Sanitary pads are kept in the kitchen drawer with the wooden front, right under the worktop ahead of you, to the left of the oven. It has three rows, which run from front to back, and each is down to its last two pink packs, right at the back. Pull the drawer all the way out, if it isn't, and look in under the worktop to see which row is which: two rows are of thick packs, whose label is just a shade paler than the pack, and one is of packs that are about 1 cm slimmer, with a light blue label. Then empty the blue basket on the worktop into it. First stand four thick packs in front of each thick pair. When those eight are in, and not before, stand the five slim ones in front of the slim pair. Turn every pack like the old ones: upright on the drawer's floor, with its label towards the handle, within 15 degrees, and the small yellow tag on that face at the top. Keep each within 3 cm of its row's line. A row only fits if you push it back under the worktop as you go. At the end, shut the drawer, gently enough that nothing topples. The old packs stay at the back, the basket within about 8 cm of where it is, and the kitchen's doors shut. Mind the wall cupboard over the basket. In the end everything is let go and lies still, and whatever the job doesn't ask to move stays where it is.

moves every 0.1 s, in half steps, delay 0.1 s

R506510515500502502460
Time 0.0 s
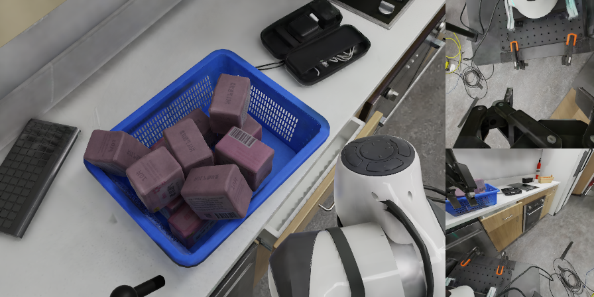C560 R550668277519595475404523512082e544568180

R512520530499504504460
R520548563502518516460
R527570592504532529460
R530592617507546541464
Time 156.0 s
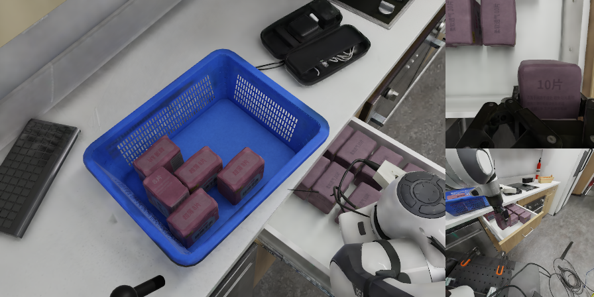C560 R567706310510599508578497437064e554562221

R502496500
hold
hold
hold
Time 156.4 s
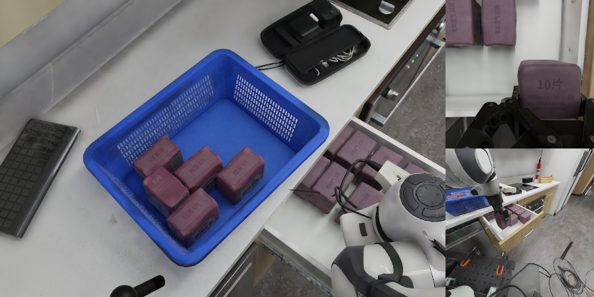C560 R567705310510599509578498437064e554562220

hold
R500516500
R500532500
R502556502
R504578502
R503598504
R505610505
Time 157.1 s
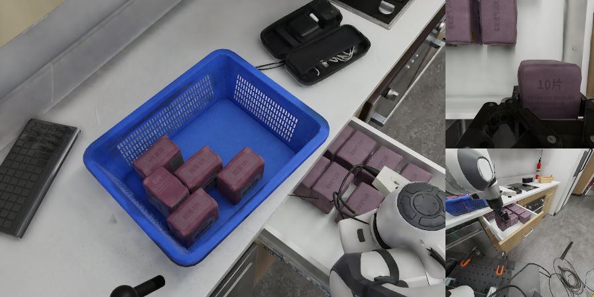C560 R566709309509599510578499437064e554562223

R505612507
R505610507
R505596511
R504584515
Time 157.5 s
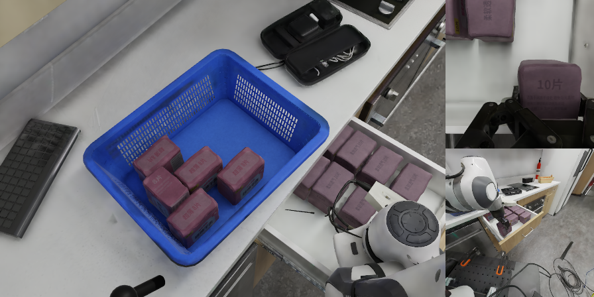C560 R566724308509599510579499438064e552566240

R502560518
R500540518
R498526518
R496518516
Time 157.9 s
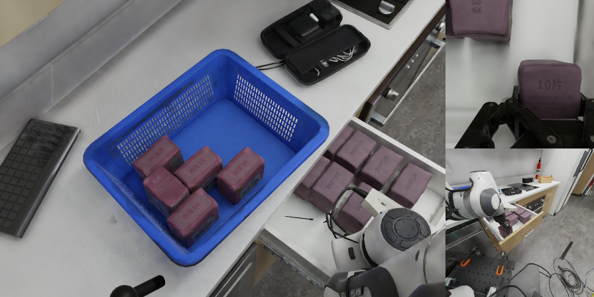C560 R568731308510599509579498439064e552570249

R494514513
R495514511
R495514509
R497512506
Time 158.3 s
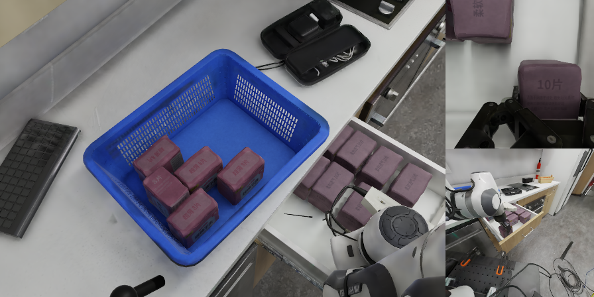C560 R567732309510599509578498438064e551571251

R499508504
hold
hold
hold
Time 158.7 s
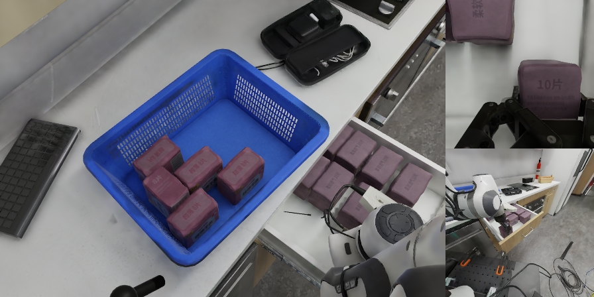C560 R567733310510599509578498437064e551572253

R500496498
R498496498
R498496498
R498496498
R498496498
R498496498
R498496498
R498496498
R498496498
R498496498
R498496498
R498496498
R499498496
R499498496
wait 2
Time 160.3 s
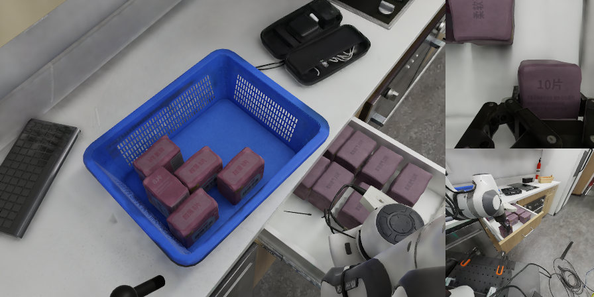C560 R567733310510599509577498437064e551572253

hold
hold
hold
R500502500500498498518
R500500500500498498518
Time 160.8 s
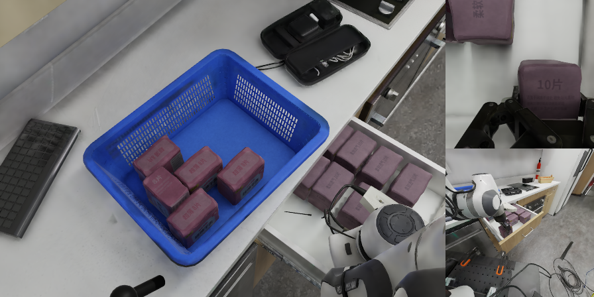C560 R567733310510599509577498437064e551572252

R502500500500498498518
R504500501500500500512
R504482499
R502464498
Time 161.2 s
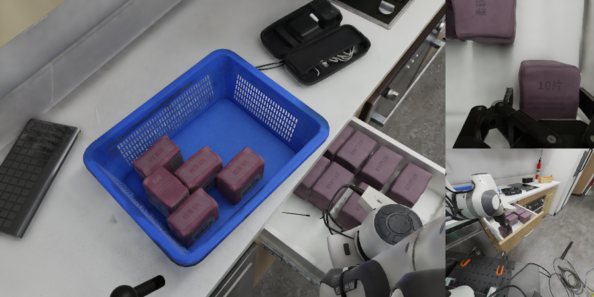C560 R566733310510599509578498438082e551572252

R501430496500504500500
R501402490498506500500
R502374484500526498500
R503356480502546496500
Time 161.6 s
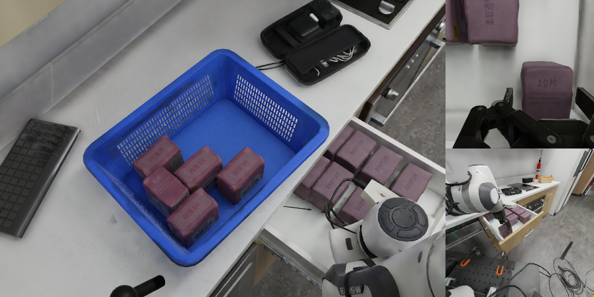C560 R566725311510599510577498436082e552568243

R505374474507572495500
R507398473509592493500
R511436473509606489500
R515464478508612485500
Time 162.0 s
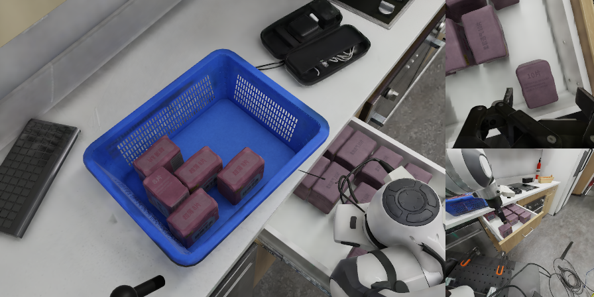C560 R567709310515598510556500417082e554562224

R518486484504618482500
R519498492501624480500
R519504506495632475500
R518514516491636475500
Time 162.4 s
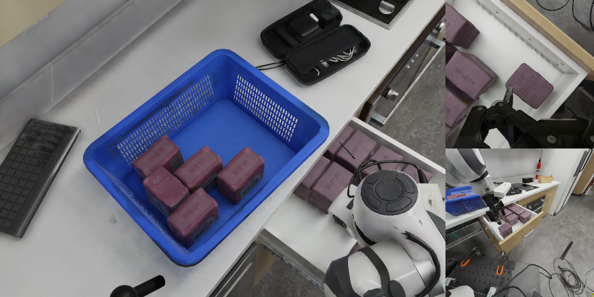C560 R568704305526597500493502400082e552562220

R511526524485640476500
R505538527478642479500
R500546530472644482500
R497550536468644486500
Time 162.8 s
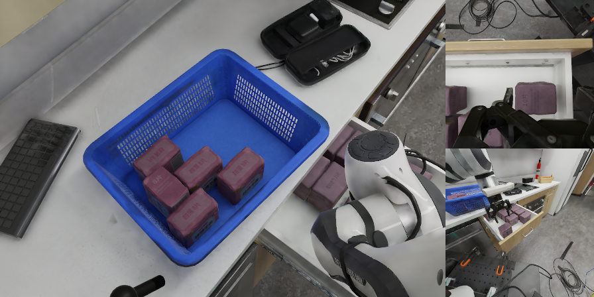C560 R570704305527593476430502429082e551564232

R499550540461644489500
R500550544459642493500
R504550549456636500500
R504548551455630506500
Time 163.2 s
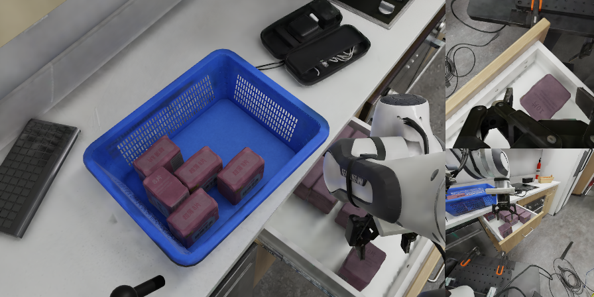C560 R570708307503587450400500494082e553571251

R500546548458614511500
R498546546462598515500
R490546535470570514500
R483546526478548511500
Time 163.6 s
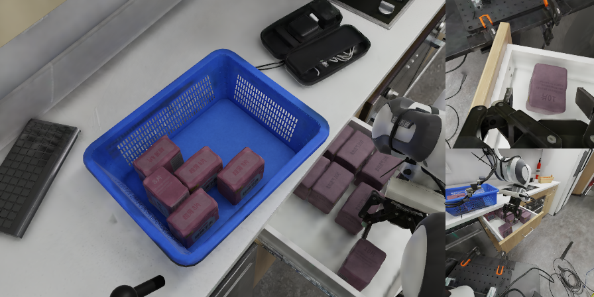C560 R573713312468577445413499549082e560582265

R479536520485528508500
R476522515489516507500
R478512513491508505500
R480506512491506505500
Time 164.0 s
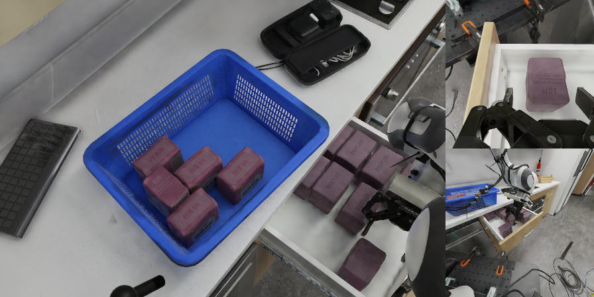C560 R573717313459573446421500561082e563586270

R480506512493504505500
R481508510493504505500
R485510508495504505500
R489510507
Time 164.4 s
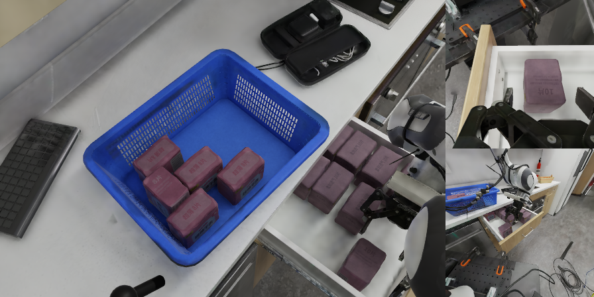C560 R571717314457572445422500562082e563587270

R496508503
hold
hold
R502494500
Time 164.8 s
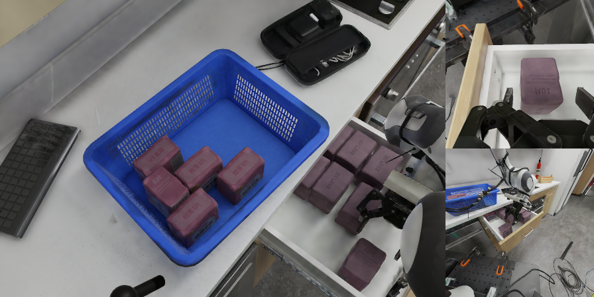C560 R570719314456570445422500563082e564589272

R500494498
R500496498
R498496498
R498496498
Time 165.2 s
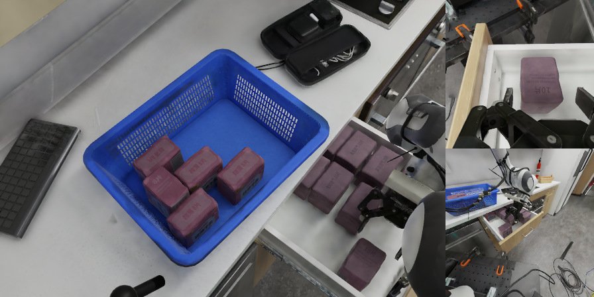C560 R570719315455570445422500563082e564589272

R498496498
R498496498
R498496498
R500496498
R501496496
R501498496
R499498496
R499500494
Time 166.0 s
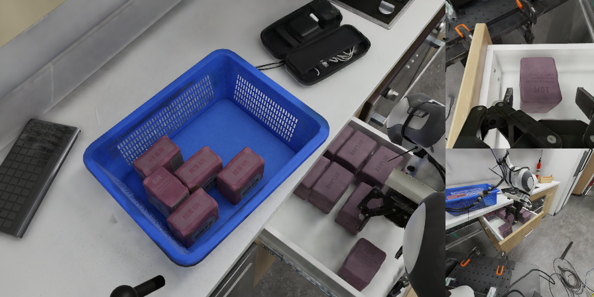C560 R570718315455571445422500563082e564589272

R499500494
R501502496
hold
hold
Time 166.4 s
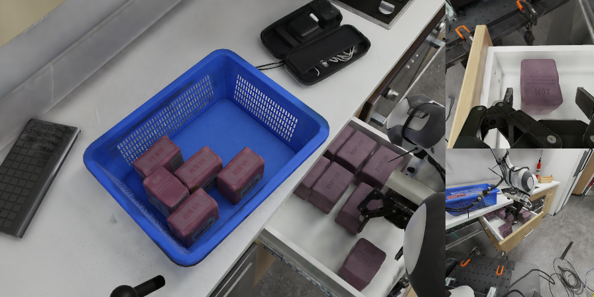C560 R570718314455570445422500563082e564589272

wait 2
R498510498500498498500
R493518495500496498500
R489530491
R489542491
R489554489
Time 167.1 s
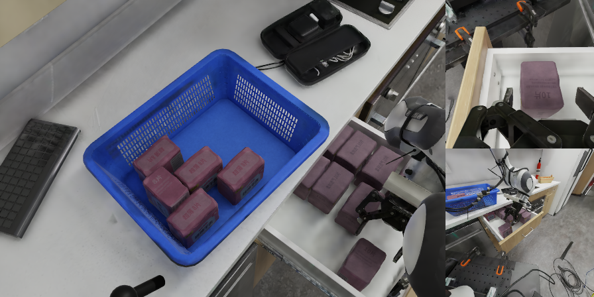C560 R569719313455570444422500563082e564589272

R491560489
R493562491
R493562493
R496552499
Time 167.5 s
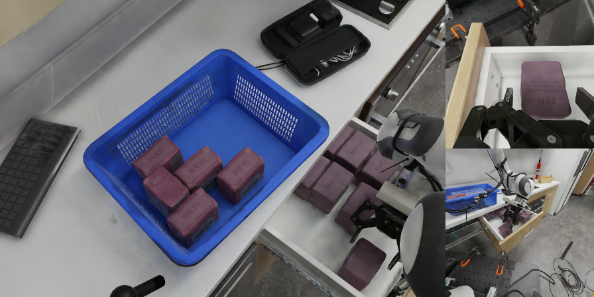C560 R567724310456570444422501563082e564590273

R498542504
R499532508
R501524510
R501520510504496501460
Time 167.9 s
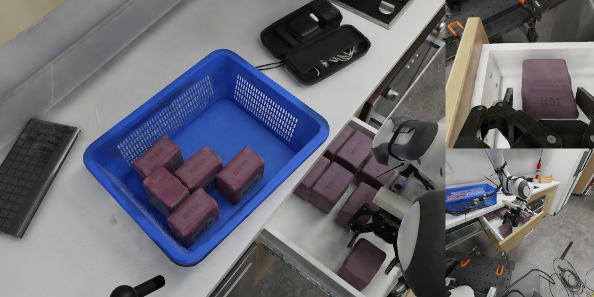C560 R567727309456570443422501562082e564591274

R502518512504496501460
R501516510502496500460
R501514508502496500460
R503494508502498500460
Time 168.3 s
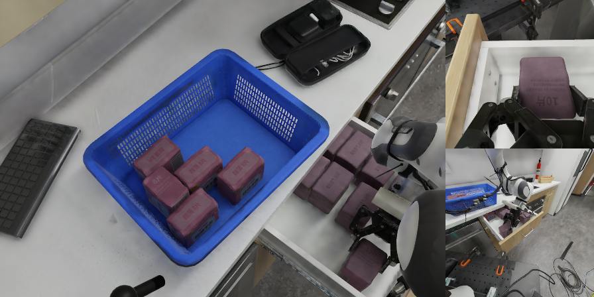C560 R567728309456570444422501562065e564591274

R505474507504498499460
R517452508514502488460
R527430509525504477460
R540416505535508462490
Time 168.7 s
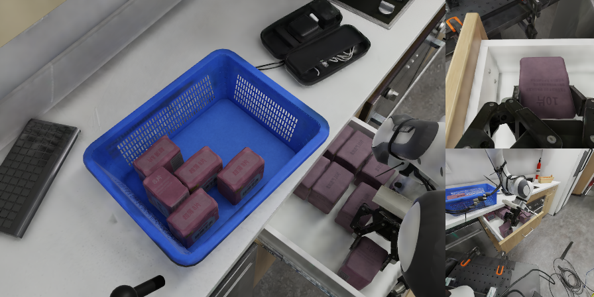C560 R568727311457573446422500563063e563589272

R545408496542510451490
R540406489545508445490
R530408488548506442490
R517410490550500442490
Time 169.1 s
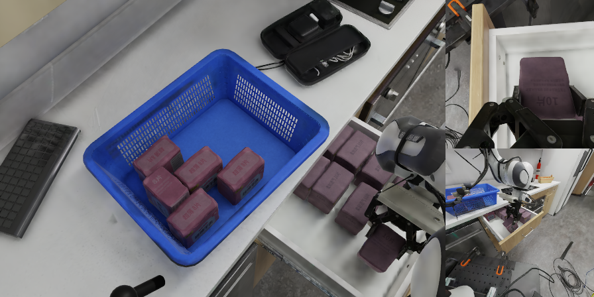C560 R575718315471588462425504566063e559577260

R510414497554498440490
R505418505555494444490
R505424511557492449490
R508434515556490459490
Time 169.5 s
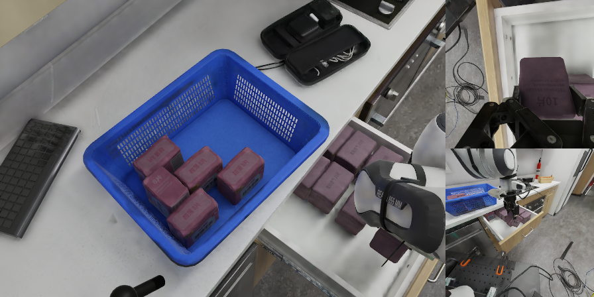C560 R579706318505599490426511567063e555566237

R513444522555490465490
R519458523550492472490
R527470524543492477490
R529484522536494484490
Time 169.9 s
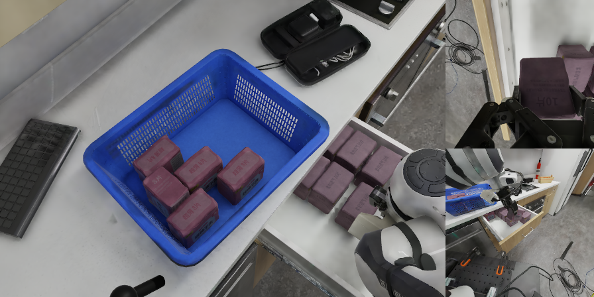C560 R581700322524595518425507565063e554563225

R529492522530494488490
R528506520523496491490
R526518521519496492490
R523534523513498494490
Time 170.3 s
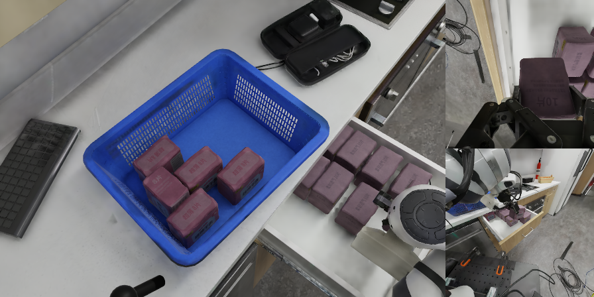C560 R583699324529590533423502563063e556563225

R523544529511498495490
R520550531506500497490
R520552531
R518546531
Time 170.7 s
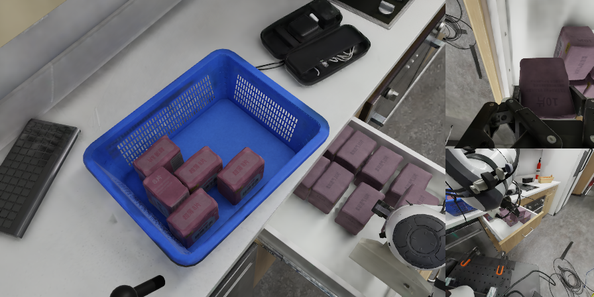C560 R584705323530587538422500563063e557564231

R518538531
R519522529
R519510527
R517502524
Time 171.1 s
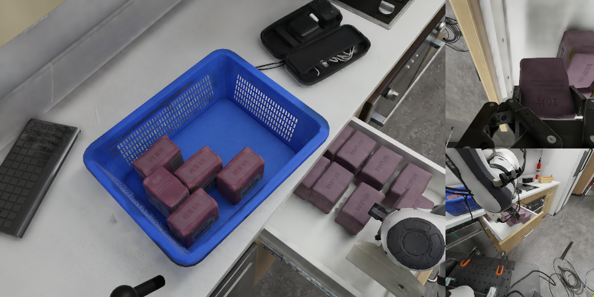C560 R584710324530588537423500563063e559566238

R517496522
R518496520
R518496520
R516498518
